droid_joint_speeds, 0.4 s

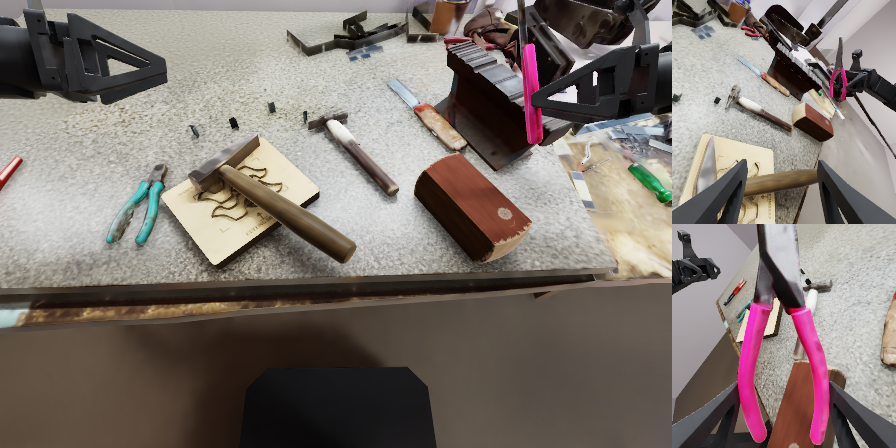R joints -65 70 78 -95 -118 28 42, 534 -236 188, 23 88 -42, 63 -46 -62, 66. L joints 81 -71 -97 98 121 -30 -27, 541 228 219, 34 -89 -30, -63 -45 63, 54. Torso joints 20. Base. Camera 215 29 431, 50 -2 -86, -1 -100 2

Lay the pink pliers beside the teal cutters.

[0.30, -0.50, -0.07, -0.13, 0.33, 0.19, -0.72, 0.44, -0.21, 0.57, 0.12, 0.00, -0.18, -0.22, 0.64, 0.46, 0.000, 0.000, 0.000, 0.000]
